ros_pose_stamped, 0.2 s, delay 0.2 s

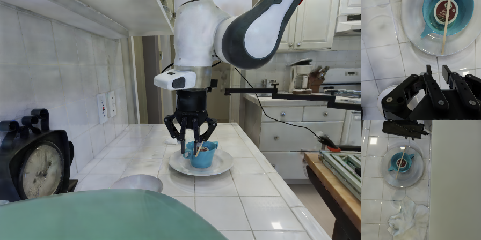R 527 75 108, 7 -9 -99, -100 -2 -7, 29. Camera 436 578 322, 21 -94 -25, -98 -21 -3
pose: {position: {x: 0.5267, y: 0.0747, z: 0.1079}, orientation: {x: 0.712, y: -0.700, z: 0.056, w: 0.007}}
gripper: {position: 0.0286}

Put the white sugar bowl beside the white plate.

pose: {position: {x: 0.5417, y: 0.1395, z: 0.1054}, orientation: {x: 0.720, y: -0.689, z: 0.076, w: -0.045}}
gripper: {position: 0.0276}
